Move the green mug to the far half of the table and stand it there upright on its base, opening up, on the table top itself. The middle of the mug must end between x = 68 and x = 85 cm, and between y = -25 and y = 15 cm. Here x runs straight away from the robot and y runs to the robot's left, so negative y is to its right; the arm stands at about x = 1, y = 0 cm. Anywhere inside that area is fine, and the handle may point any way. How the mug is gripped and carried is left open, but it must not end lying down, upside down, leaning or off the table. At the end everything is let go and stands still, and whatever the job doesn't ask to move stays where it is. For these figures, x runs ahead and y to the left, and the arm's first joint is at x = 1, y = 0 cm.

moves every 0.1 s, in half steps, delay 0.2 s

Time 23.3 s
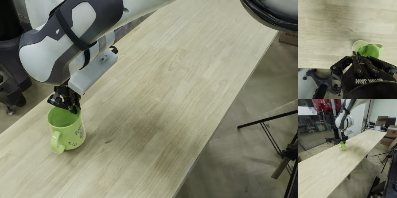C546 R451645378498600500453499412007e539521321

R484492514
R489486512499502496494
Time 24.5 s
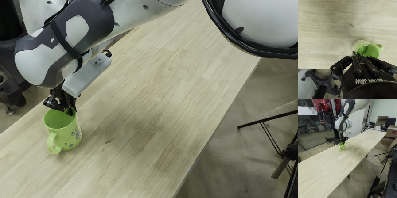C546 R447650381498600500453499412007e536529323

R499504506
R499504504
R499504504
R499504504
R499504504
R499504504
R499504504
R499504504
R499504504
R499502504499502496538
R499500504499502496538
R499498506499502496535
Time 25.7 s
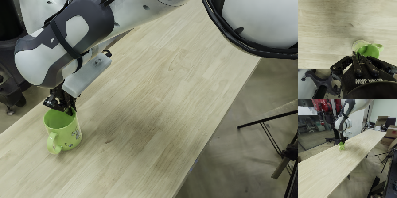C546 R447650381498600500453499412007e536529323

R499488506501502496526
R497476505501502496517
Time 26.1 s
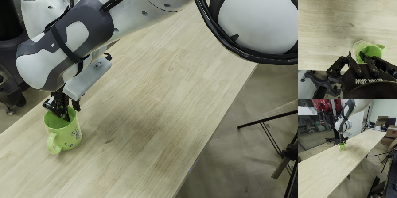C546 R447652381499600499453499412037e536531323

R501418502
R506390500
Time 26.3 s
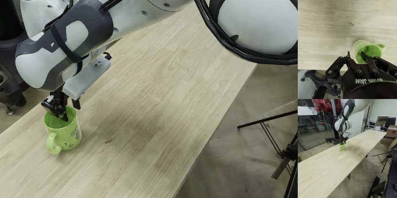C546 R446652382498600500453499412045e536531323

R511368499500502494500
R516366496500502494500
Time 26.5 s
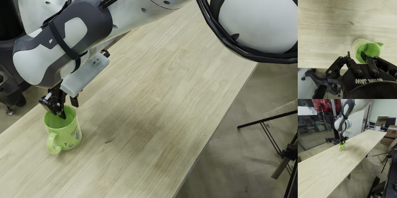C546 R445649382498600500453499412045e536530323

R520374495500502494500
R526410494500502492500
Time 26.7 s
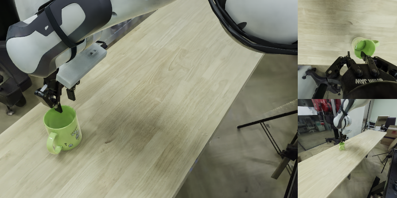C546 R444642382497600500453498412045e537527323

R531442493500502492500
R533466494501502490500
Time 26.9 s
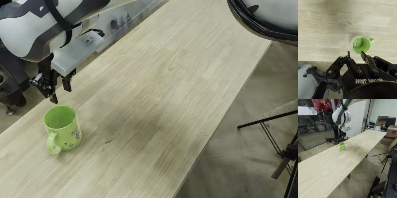C546 R443634383496600500453498412045e538524322

R533476494501502490500
R531476493501502490500
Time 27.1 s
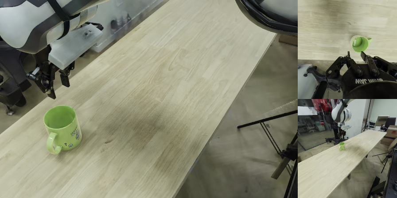C546 R443631383496600499453498412045e539522322

R528474495500502492500
R525472498502502492500
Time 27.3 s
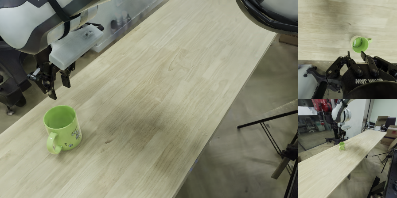C546 R443632382497600499453498412045e539522322

R519476499503502495500
R513484497
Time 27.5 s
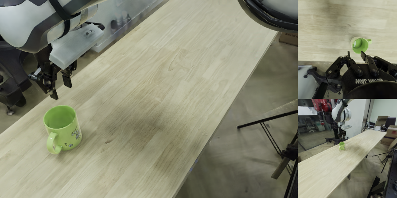C546 R444631382499600499452498412045e539521321

R505494495
R501502496
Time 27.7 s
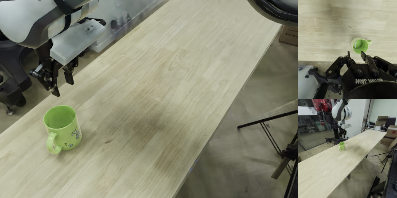C546 R446628382500600499452499413045e540520321

R499506498
R496506501
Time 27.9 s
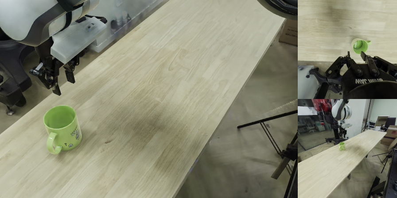C546 R447627382500600499451500413045e540518320

R495504505
R492502506
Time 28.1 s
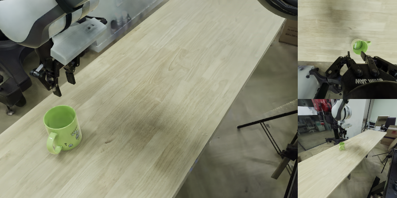C546 R447628381501600500451500413045e540518320

R492502506
R493502504
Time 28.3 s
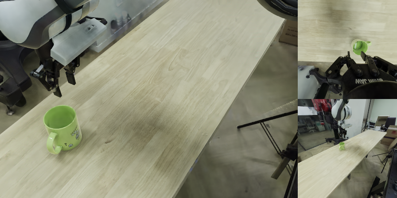C546 R447628381501600500451500413045e540518320

R493502504
R493502504
R493502504
R493502504
R493502504
R493502502
R495504503
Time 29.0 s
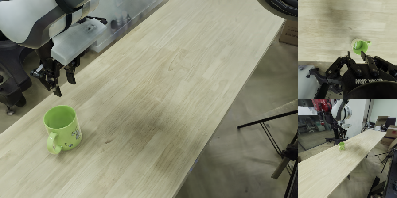C546 R447628381501600500451500413045e540518320

R496504501
R498504501
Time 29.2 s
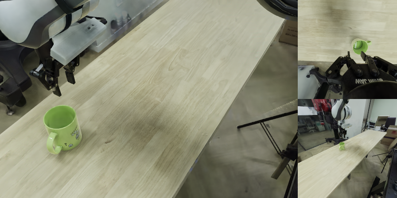C546 R447628382501600500451500413045e540518320

hold
hold
